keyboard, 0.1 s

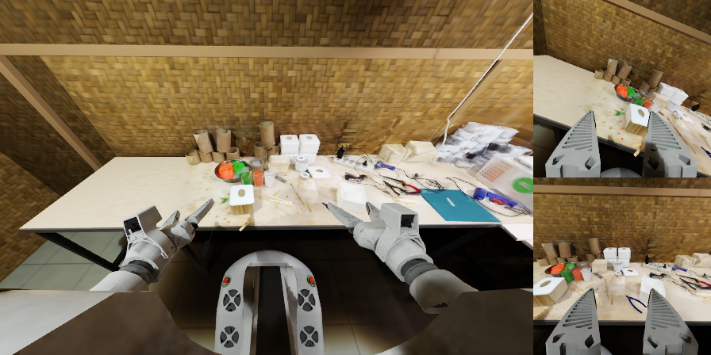R 283 404 319, 0 38 93, 100 -1 1, 119. L -244 416 316, -2 39 92, 94 -32 15, 119. Base. Camera 637, 1 66 75, 100 -1 0

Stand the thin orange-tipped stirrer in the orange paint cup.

L> x1 B 3 4 0.0
